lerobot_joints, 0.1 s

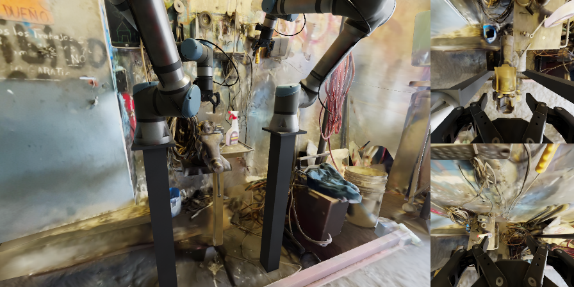R joints -72 -55 -111 -77 82 16, 380 -390 605, 49 -1 -87, -1 -100 1, 88. L joints -129 -62 -146 -64 89 -38, 102 72 277, 0 0 -100, -1 -100 0, 87. Camera -775 323 394, 91 -31 -29, -33 -95 0
{"right_j1.pos": -72.4, "right_j2.pos": -54.6, "right_j3.pos": -111.3, "right_j4.pos": -77.3, "right_j5.pos": 82.0, "right_j6.pos": 15.6, "right_grip.pos": 100, "left_j1.pos": -129.2, "left_j2.pos": -61.7, "left_j3.pos": -145.6, "left_j4.pos": -64.3, "left_j5.pos": 89.4, "left_j6.pos": -38.5, "left_grip.pos": 100}

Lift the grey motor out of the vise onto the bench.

{"right_j1.pos": -72.4, "right_j2.pos": -54.6, "right_j3.pos": -111.3, "right_j4.pos": -77.3, "right_j5.pos": 82.0, "right_j6.pos": 15.6, "right_grip.pos": 100, "left_j1.pos": -129.3, "left_j2.pos": -62.8, "left_j3.pos": -146.3, "left_j4.pos": -62.5, "left_j5.pos": 89.4, "left_j6.pos": -38.5, "left_grip.pos": 100}
